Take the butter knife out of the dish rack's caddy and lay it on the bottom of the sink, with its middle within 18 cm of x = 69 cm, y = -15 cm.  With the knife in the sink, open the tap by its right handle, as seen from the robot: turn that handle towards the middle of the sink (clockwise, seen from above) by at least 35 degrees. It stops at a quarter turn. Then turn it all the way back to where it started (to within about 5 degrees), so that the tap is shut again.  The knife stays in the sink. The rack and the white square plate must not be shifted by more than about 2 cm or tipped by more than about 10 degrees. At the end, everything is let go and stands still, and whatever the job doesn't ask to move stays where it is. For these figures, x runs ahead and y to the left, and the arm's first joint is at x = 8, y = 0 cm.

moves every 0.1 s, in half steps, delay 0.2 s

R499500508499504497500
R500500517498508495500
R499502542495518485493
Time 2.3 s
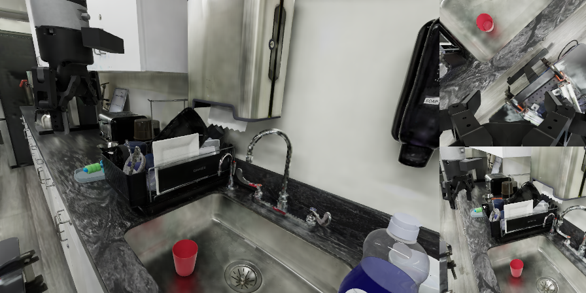C517 R432523345499600500501500400085

R499504566491528478493
R499506600487542465485
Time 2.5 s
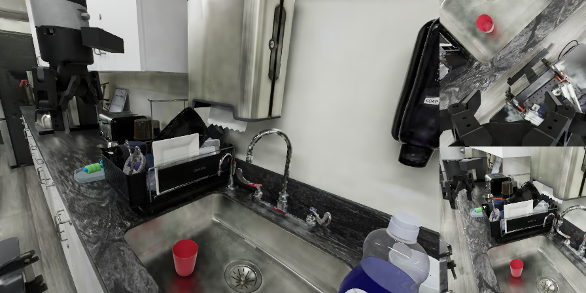C517 R432523347501600499499499400085

R498508627484552456485
R499510649481562448480
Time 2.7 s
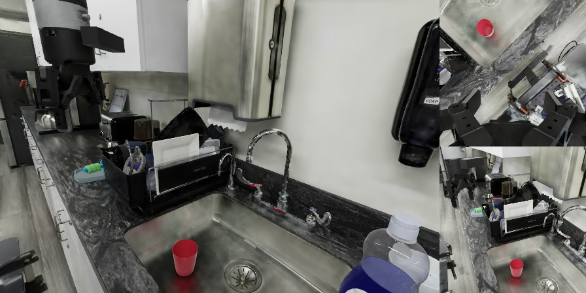C517 R432523351506600497492497400081

R498508663480568444483
R497510669479570441478
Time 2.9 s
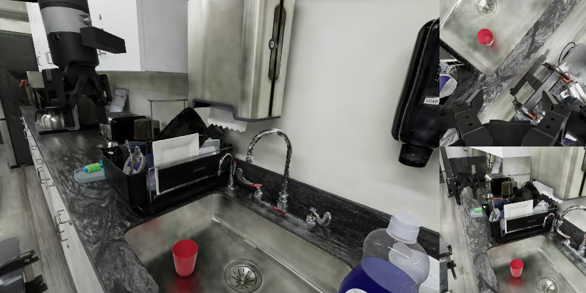C517 R432523358514599491480494402074

R497512671479570441482
R498522655482564444479
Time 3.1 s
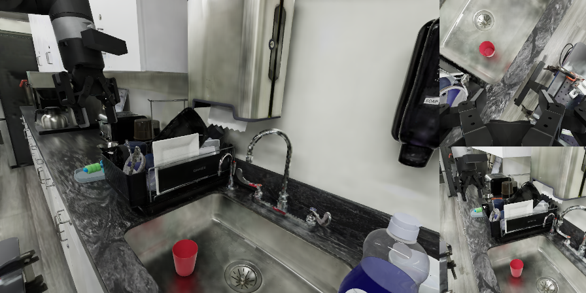C517 R433524368524596484466493406065

R501530641483558449484
R508544605485546458489
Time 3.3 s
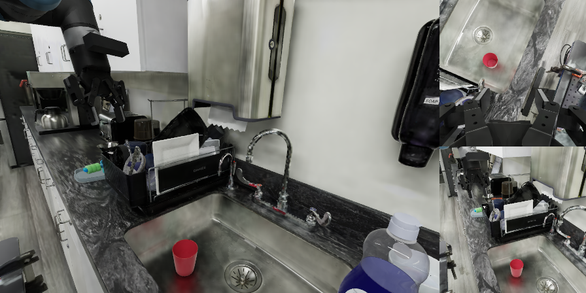C517 R433524378532592476451494413056

R513556575488536468493
R514554543493524478500
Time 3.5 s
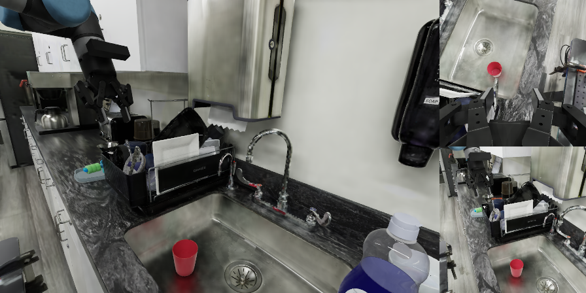C517 R433526386538587468441497420048

R513548522494514487500
R509534510496508492500
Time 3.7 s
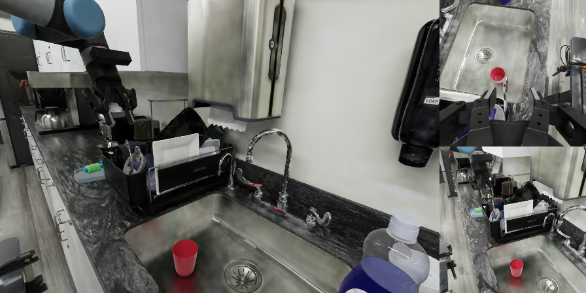C517 R434529390541584464435499424045

R505522504
R502516501
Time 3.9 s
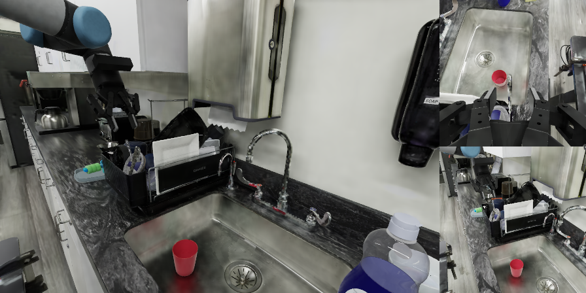C517 R435532392542582462433500426045

R499512497
R499510497
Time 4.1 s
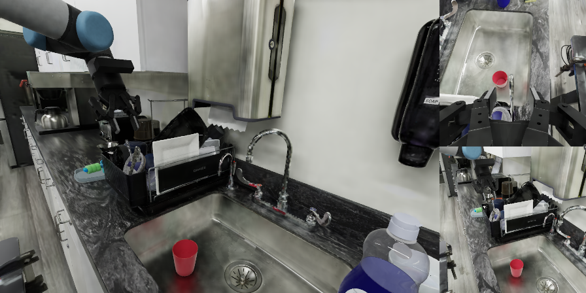C517 R435532392543582462433500426045

R497508497
R499506497
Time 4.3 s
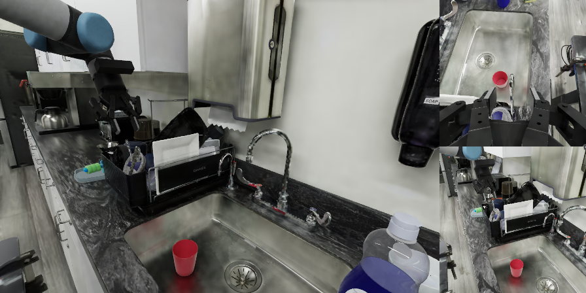C517 R435533392543582461432500426045

R498502499
hold
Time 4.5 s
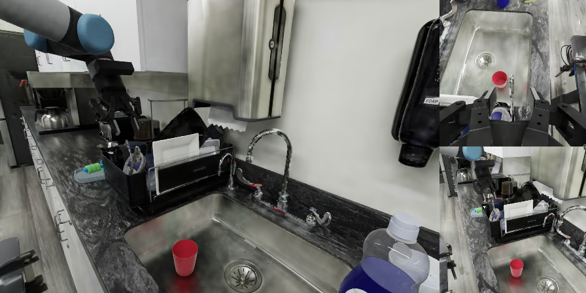C517 R435533392543582461432500426045

hold
hold
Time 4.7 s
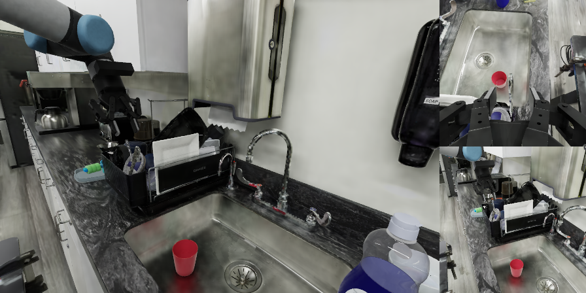C517 R435534391543582461432500426045

R503508499
R508516496
R515540493
R526560488
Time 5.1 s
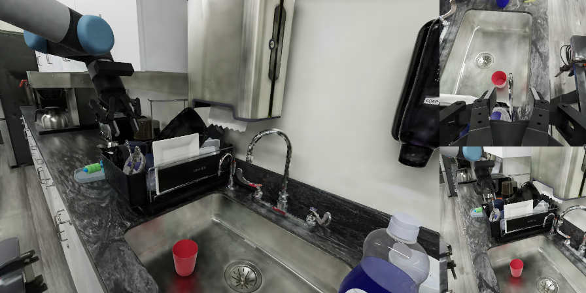C517 R435534391543582461432500426045

R529570485
R532574482
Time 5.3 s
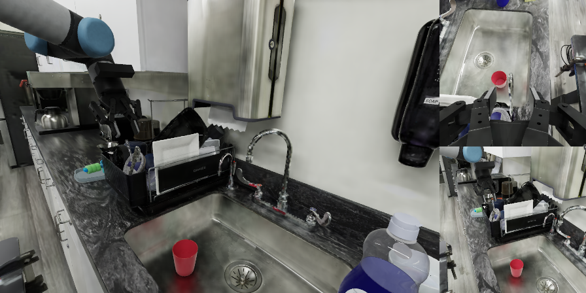C517 R436537391543582461432500426045

R531570479502502501494
R532564478502502501494
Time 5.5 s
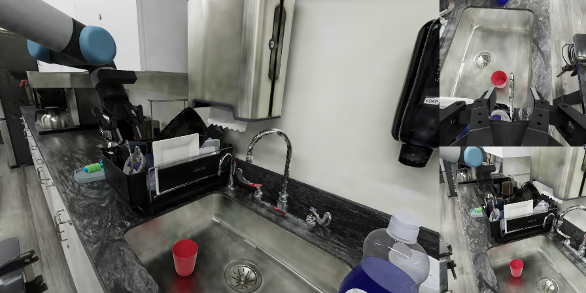C517 R438541390543582461432500426045

R527552480500502500491
R521542482500502500491
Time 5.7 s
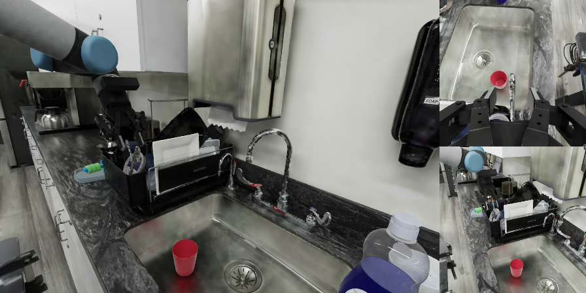C517 R439545389542582461432500426045

R516528487500500500460
R510516491500500500461
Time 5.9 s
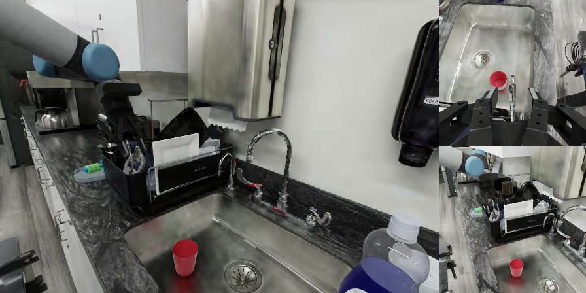C517 R441548388542582461432500427039

R506508496500500500463
R503504497500500500464
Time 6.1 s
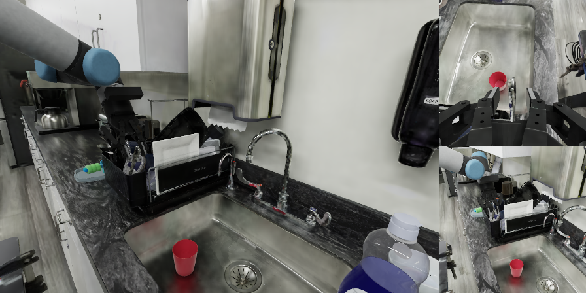C517 R441550387542582461432500427036

R503502499500500500473
R503500499500500500486
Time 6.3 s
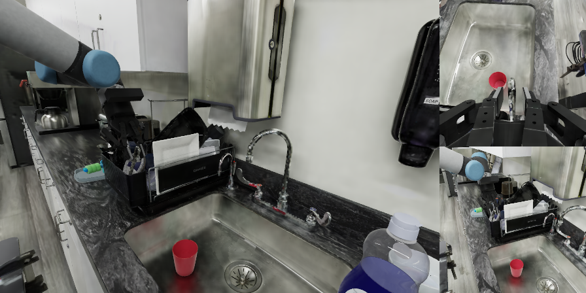C517 R442550387542582461432500427014

R503500499500500500490
R503500499500500500490
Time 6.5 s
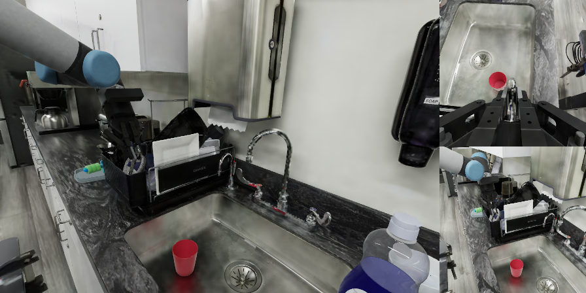C517 R442550387542582461432500427010

R507490494500500500490
R510480491
R520456482
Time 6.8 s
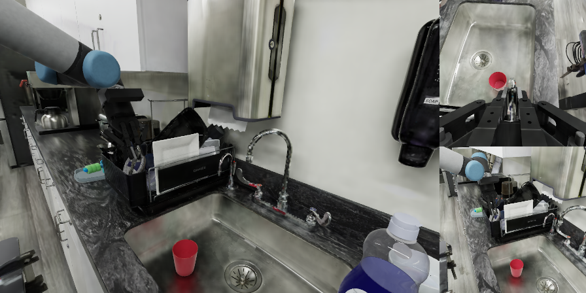C517 R442550387542582461432500427010

R529434474
R541402464
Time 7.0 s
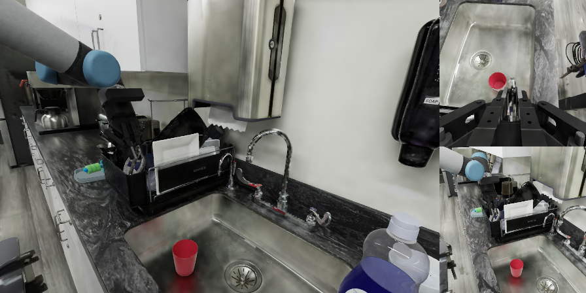C517 R443550386542582461432500427010

R550378457
R557354449
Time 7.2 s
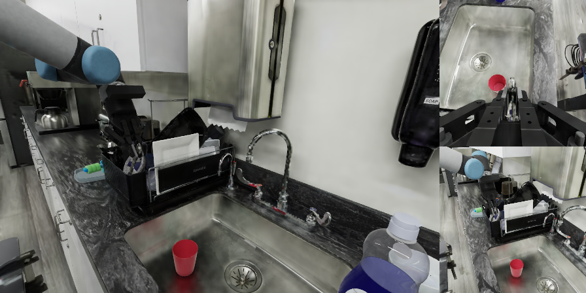C517 R444546384542582461432499427010

R564340442
R571346434
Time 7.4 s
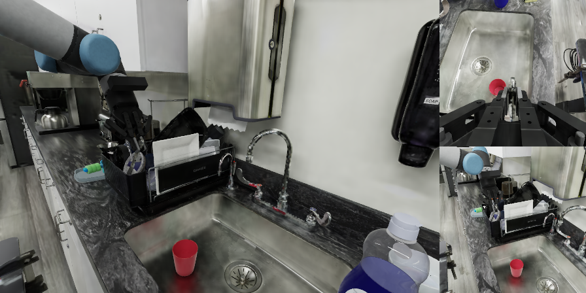C517 R448539382542582460432499427010

R577356430
R575386430
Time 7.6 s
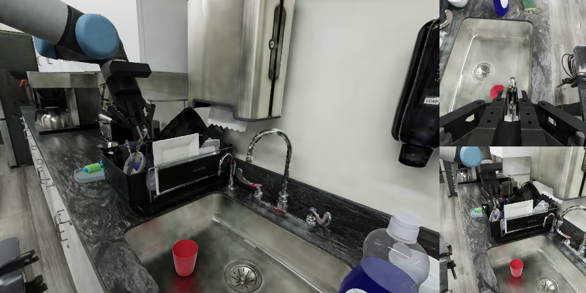C517 R452530378542582460432499427010

R572412431
R559438443
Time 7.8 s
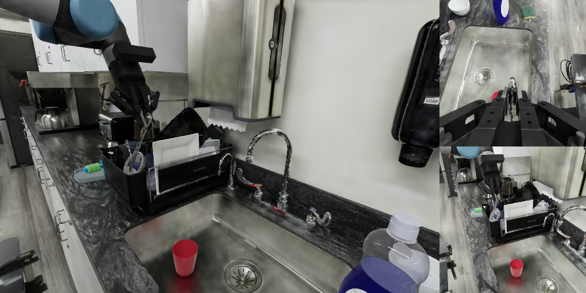C517 R456522374542582461432499427010

R546458455
R529472472
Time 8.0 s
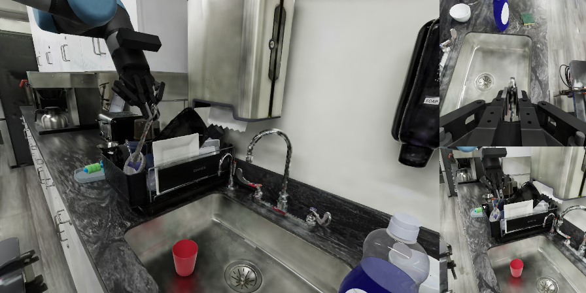C517 R461518370542582460432499427010

R518480485
R509484493
